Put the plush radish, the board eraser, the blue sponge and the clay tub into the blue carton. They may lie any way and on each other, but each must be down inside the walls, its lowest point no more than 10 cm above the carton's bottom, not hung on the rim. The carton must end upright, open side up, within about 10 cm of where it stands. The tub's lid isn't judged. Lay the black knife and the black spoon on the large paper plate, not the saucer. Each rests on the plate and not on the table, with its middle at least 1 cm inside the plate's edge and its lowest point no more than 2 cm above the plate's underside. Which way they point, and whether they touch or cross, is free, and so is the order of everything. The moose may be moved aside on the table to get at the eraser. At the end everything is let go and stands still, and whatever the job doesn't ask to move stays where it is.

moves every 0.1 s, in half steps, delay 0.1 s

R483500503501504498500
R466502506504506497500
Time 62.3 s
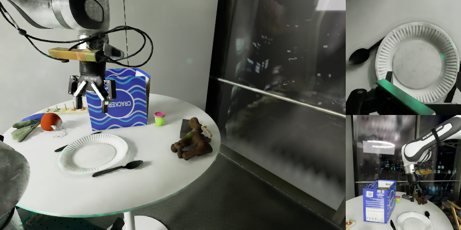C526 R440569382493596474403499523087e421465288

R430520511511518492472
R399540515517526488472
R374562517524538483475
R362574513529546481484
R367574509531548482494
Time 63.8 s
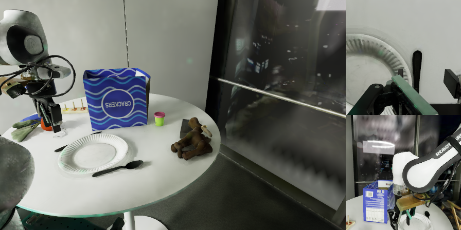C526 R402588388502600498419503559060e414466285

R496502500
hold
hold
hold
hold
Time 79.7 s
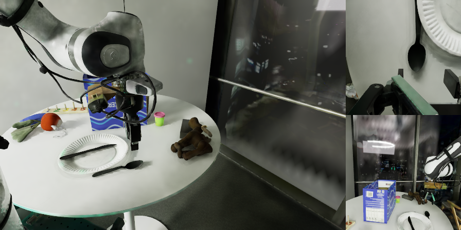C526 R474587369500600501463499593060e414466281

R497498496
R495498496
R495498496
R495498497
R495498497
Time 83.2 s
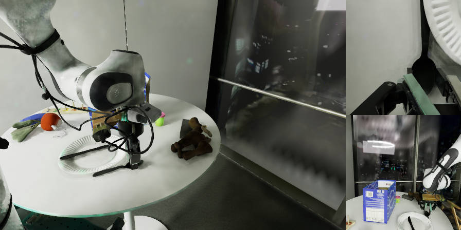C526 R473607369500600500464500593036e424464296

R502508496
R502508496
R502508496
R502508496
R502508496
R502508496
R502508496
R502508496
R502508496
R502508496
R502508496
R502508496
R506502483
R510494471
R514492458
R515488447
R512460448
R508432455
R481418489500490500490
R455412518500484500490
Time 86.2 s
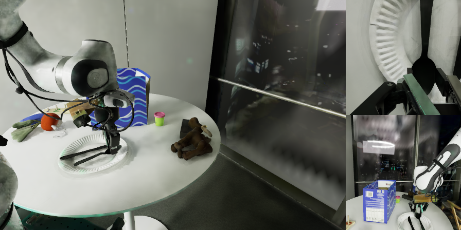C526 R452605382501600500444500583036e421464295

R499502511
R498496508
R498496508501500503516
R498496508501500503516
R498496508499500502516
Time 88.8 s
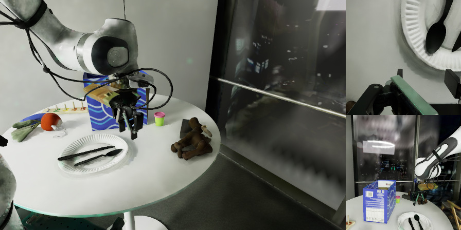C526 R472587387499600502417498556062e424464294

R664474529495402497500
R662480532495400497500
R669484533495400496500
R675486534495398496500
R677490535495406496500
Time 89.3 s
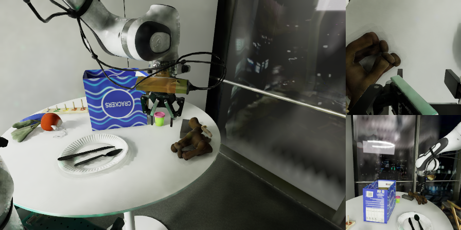C526 R501580391499600503400499495062e434466304

R677494535495414497500
R652506534495434497500
R628516534496450498500
R584520528496470498500
R548518521498484499500
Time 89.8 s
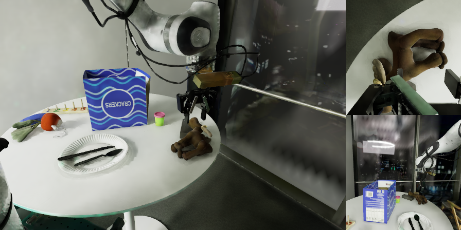C526 R526579395500600501411500455062e444469315

R524512514498494499500
R514506509
R511502505
R509504504
R507506504
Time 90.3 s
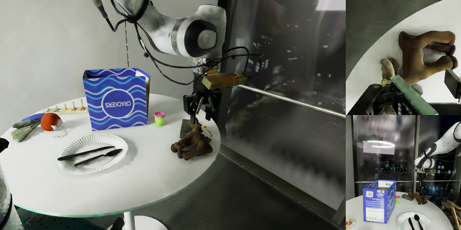C526 R529579397500600501412500453062e447471319

R506506501
R506504501
R504502500
hold
hold
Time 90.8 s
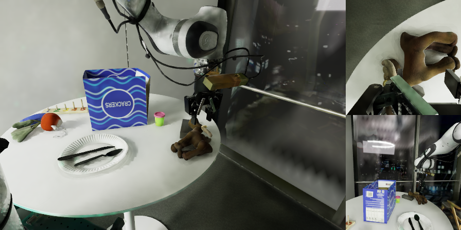C526 R530580397500600500412500453062e448472320

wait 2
R500528504
R501558507
R501592512
R502616514501498498500
R499614511
R498602508
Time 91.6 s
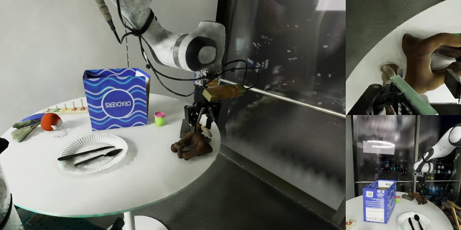C526 R530594398500600499412499452062e451475324

R496578505
R496558505
R494534504
R494516504
R492506503
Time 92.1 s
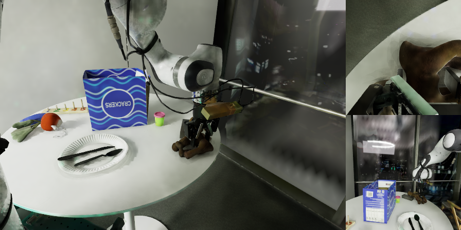C526 R531605398500600498412499452062e455478330

R492504503
R492504503504500500460
R492504503504500500460
R493502501504500500460
R493502496502500501460
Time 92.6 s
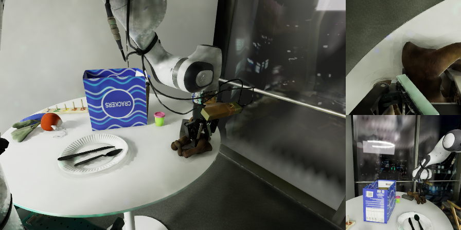C526 R531605399501600499412500452042e455478330

R492502494502500501460
R493502492499500502460
R495502493499500502460
R494500495499500502460
R497500496
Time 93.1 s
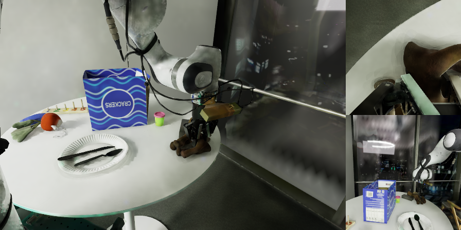C526 R530605399500600500412500452041e455478329

hold
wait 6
R501478498
R501456498
R489432486
R478412476
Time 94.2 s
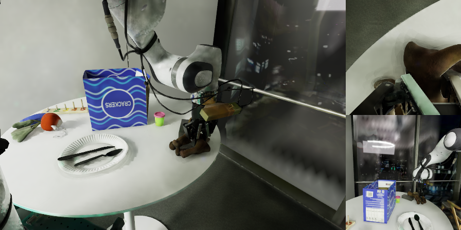C526 R529603398499600500412499452040e453476326

R449410444
R423418411
R399444384
R384466368
R395500378501502494490
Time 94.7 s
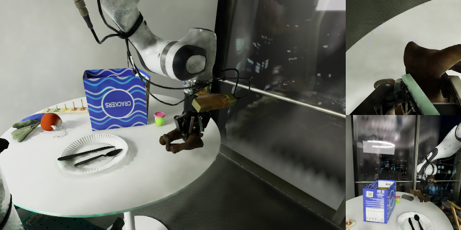C526 R518593387497600499413497451040e445470316

R410526396502504492490
R444544433504504491490
R472554462504504491490
R497546488504504491490
R513540502503504490490
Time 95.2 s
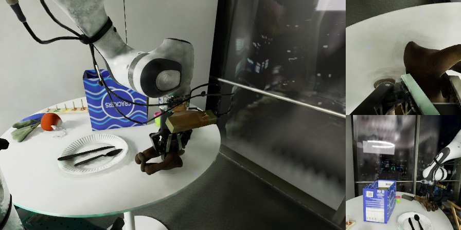C526 R501602370496600499413496450040e436465303

R522522509503504490490
R525510512503504490490
R525502512502504492490
R523500511502504492490
R523500511502504492522
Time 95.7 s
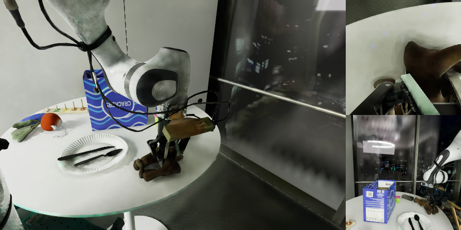C526 R501605369497600499413497450040e437466304

R523500511502504492522
R520500510501504494522
R514500507500502496516
R508498506501502498507
R505498507
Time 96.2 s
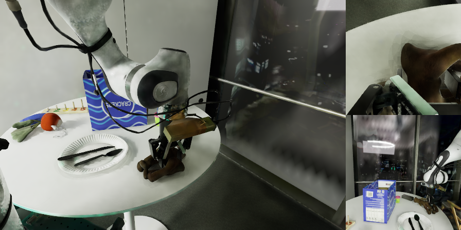C526 R504605370500600500412500452062e437466305

R501496507
R499498506
R498498504
hold
hold
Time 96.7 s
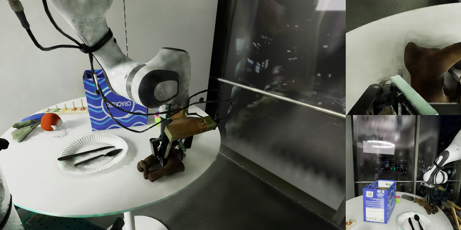C526 R504605371500600500412501452061e438466305

hold
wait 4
R498466504502504501513
R499432506504506500513
R510398543520526501511
R519374576533544501500
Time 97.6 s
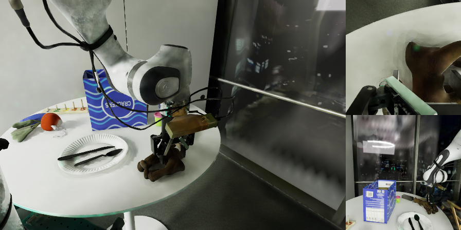C526 R506601372501600502411501454074e437466304

R528386612547560503500
R533408629555568507500
R539450644555568511500
R546486647553566515500
R546520629540552513500
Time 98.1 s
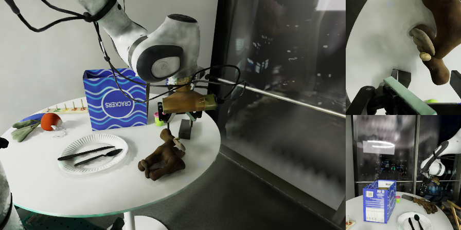C526 R511582397503593536400505497075e435466303

R547542610527540509500
R538540568514522503500
R530526539505510498500
R521510517
R514498507503500495500
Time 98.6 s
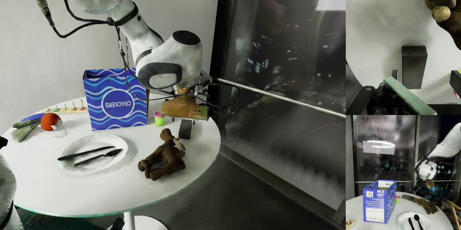C526 R515588410505589545401498515075e440468314

R510494503504500495500
R508494502503498495500
R505498498
hold
hold
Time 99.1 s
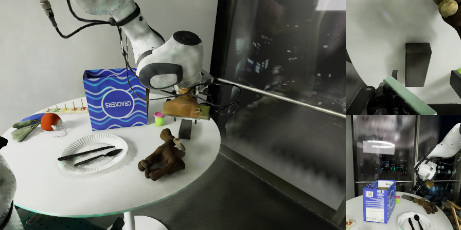C526 R517587411507588546401500515075e441468315

hold
R500502496
R500502496
R499502497
R497502496
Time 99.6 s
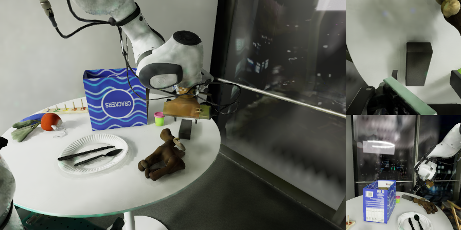C526 R517587411507588546401500514075e441468315

R497502496
hold
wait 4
R500532518
R502566537
R505596549
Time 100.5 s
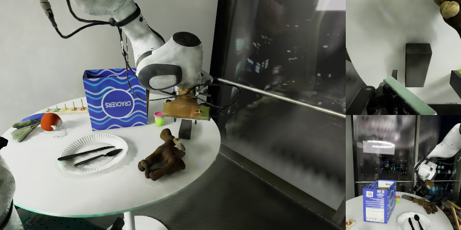C526 R516588412507588547401500514075e442469316

R513612560498498499500
R520600559
R526584557
R526550544
R522524533
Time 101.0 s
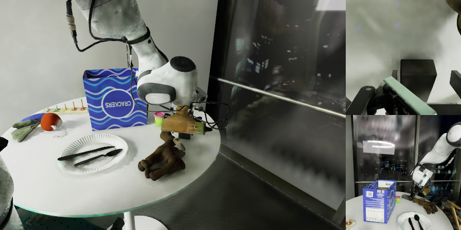C526 R516605418506589546401500514075e447475328

R517506524
R513498520
R510496516502500501460
R507500512502500501460
R503504508502500501460
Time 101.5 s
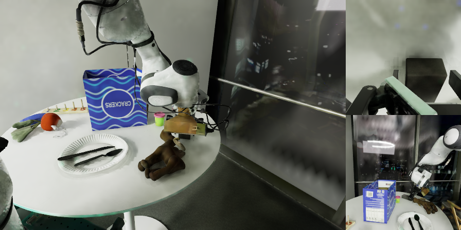C526 R518606421507588546401501514063e450477331

R500506504501500503460
R499504502499498502460
R498504499499498502460
R496504498499498502460
R496504498499498502460
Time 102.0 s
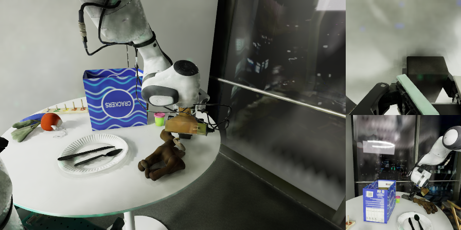C526 R519607422507588547401501514050e450478332

R496504498
R496504498
R496504498
R496504498
R496504498
R496504498
R496504498
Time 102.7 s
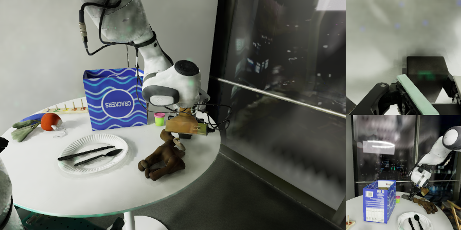C526 R518607422506588547401500513050e450477331

R496504498
R496504498
R496504498
R496504498
R496504498
R495476491
R494450484
R490402475500498500490
R485354466502498496490
R471314464503498495490
R455294460504496495490
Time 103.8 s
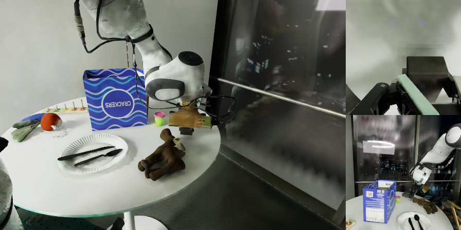C526 R519595420505589545400502507050e446474324

R435292464505494494490
R425300468505494494490
R411312477504492493490
R402322486504492493490
R389334499499490493490
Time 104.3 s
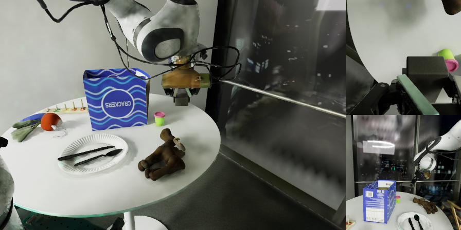C526 R509562417505590544400506498050e434466304

R380344508495488493490
R371358522486488493490
R368366534481488493490
R365382545476488495490
R362396555473488496490
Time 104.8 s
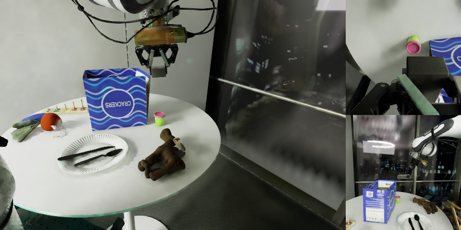C526 R487541419503594535401508486050e425464294

R358414564472488498490
R356428572470490499490
R352450579470490501490
R350466585470490501490
R358486582475492501490
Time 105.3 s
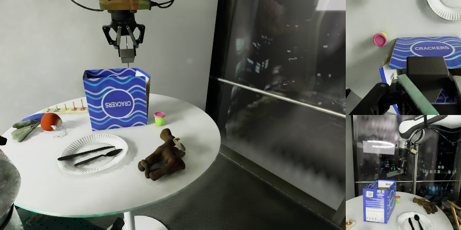C526 R455529428501599512404504473050e425465304

R364498578479494501490
R388506566486496502490
R407508555490498502490
R441498538
R467486526
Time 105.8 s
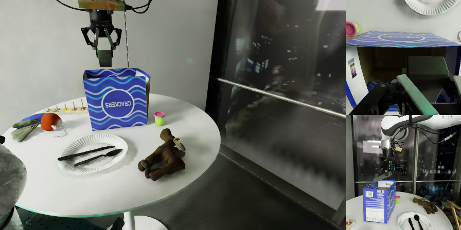C526 R436534437499600499406499467050e428468317

R485476517505506498490
R489472513505506498490
R488472510505506498490
R488478507505504498490
R491486505
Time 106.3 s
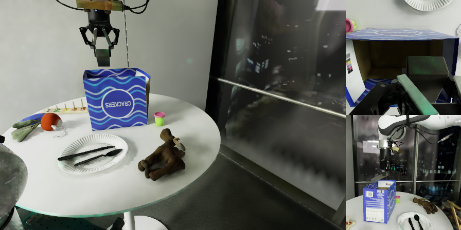C526 R433533440499600499405499468050e428468320

R496496500
hold
R502500496
R502500496
R502500496
R502502496
R502502496
R502502496
R500504496
R499504497
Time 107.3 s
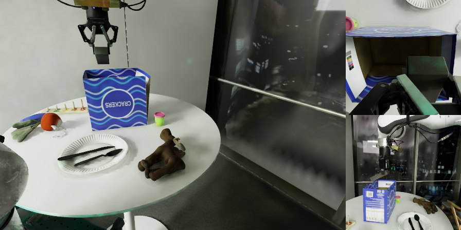C526 R433531440500600500405500469050e428468320

hold
hold
hold
hold
hold
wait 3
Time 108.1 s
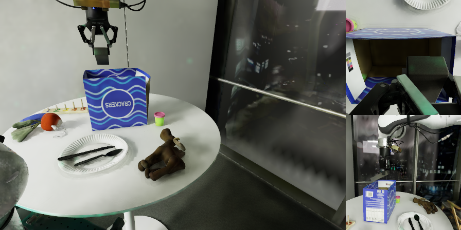C526 R433532439500600500405500469050e428468320

hold
hold
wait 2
R503520508
R508542515
R507582517496498500490
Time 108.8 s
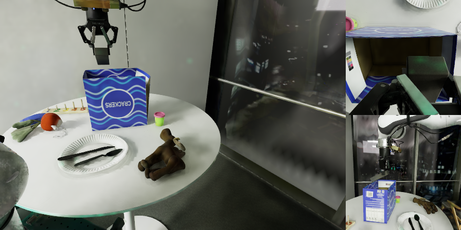C526 R433533440500600501405500469050e428469321

R506614519492496498490
R506638516488496497490
R504650515487498496490
R501654512485498495490
R501652512485500495490
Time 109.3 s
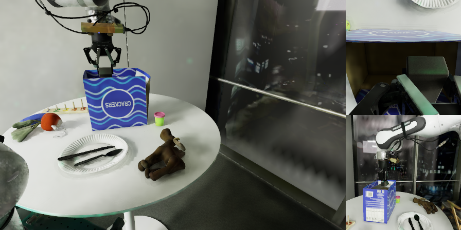C526 R434554441501600495406499467050e430471326

R499648511486502493490
R498644513486504493490
R498624513487504494490
R500608513489504495490
R502582514494506495490
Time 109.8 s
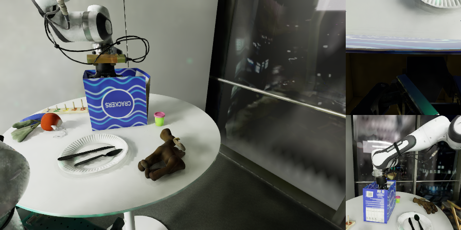C526 R433583441504599485406499466050e432476337

R502564514495506496490
R503538512497506496490
R503518512
R503506512
R503500512
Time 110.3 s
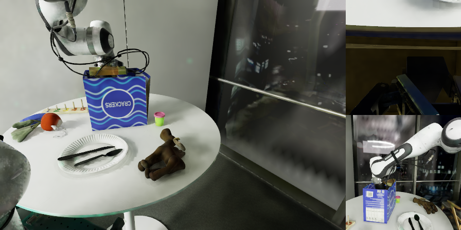C526 R433591442505598483406499466050e433480342

R503500512501504498518
R503500512501504498518
R501500512501504498518
R500502509501502498513
R499502506
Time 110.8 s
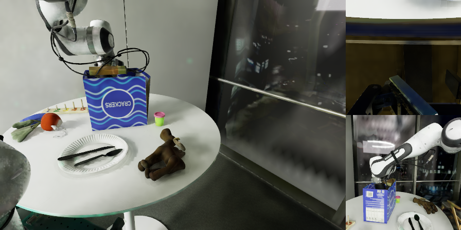C526 R434591443505599484405500468068e433480342

R498504504
hold
hold
hold
hold
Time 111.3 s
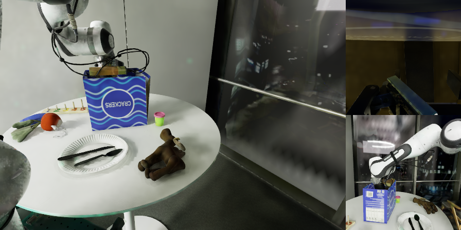C526 R434591443506599484405500468068e433480342

hold
hold
hold
hold
hold
hold
hold
hold
hold
R502498496
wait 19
R499464502
R499428502
R501378503
R500340504503498504500
R512320503507494508500
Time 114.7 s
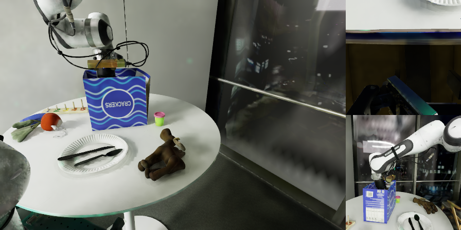C526 R435578442508598484405502468068e433477338

R521318502511490514500
R550332493514486516500
R575348488515484519500
R606384483517480519500
R629414481520480519500
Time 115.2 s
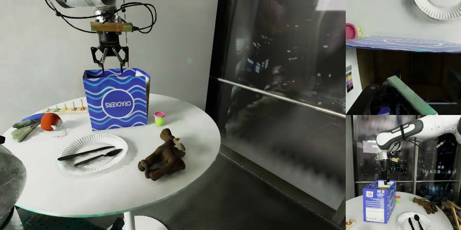C526 R446546439503600493408500462068e432471326

R648466483522478519500
R656506485524478519500
R648560497527478518500
R637596507528478516500
R612628517529478514500
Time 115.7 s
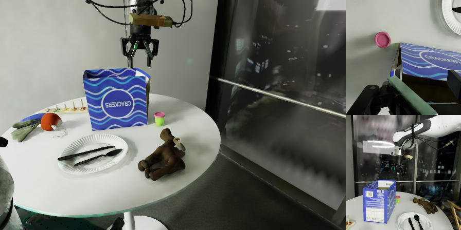C526 R476546434493600505413496451068e437469320

R594648526527478513500
R573654538526482510500
R559656544524484510500
R543634545520488505500
R532612544516492503500
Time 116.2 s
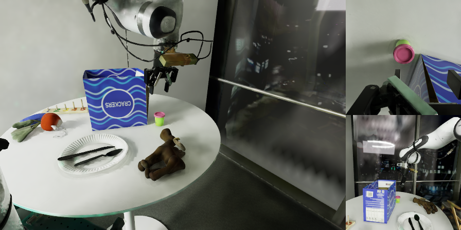C526 R489570435486598515419497442068e443472323

R520568536513496502500
R513534533511498501500
R509510527511498501500
R508500524511498501500
R509498522509500500500
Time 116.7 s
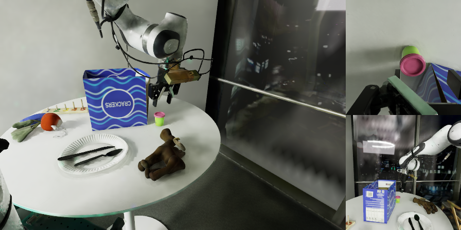C526 R491582438484597517420498440068e447475328

R509500522509500500500
R507502517506500501500
R505504512
R505506507
R505504504
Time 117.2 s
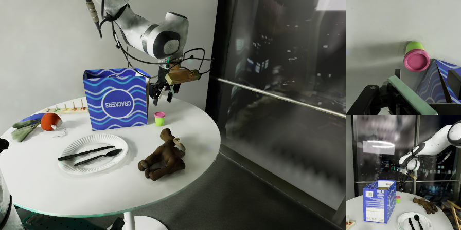C526 R492581440484597520420500439068e447475328

R503502504
R502500505
R500498504
R500498504
hold
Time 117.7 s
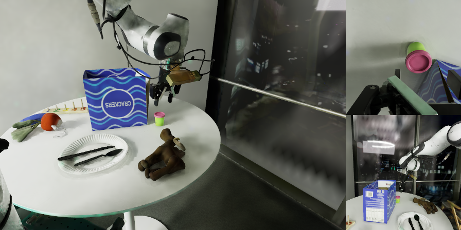C526 R493582440484596521420500440068e448475329

hold
hold
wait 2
R490532506498486499500
R482564514498474499500
R480588519498470499500
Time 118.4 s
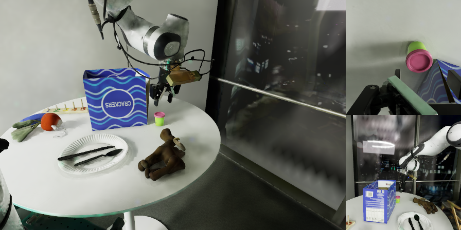C526 R491584441483597520424500436068e449477331

R481600524500472500500
R489588523501480498500
R492570521501488498500
R499540515502494496500
R501516512
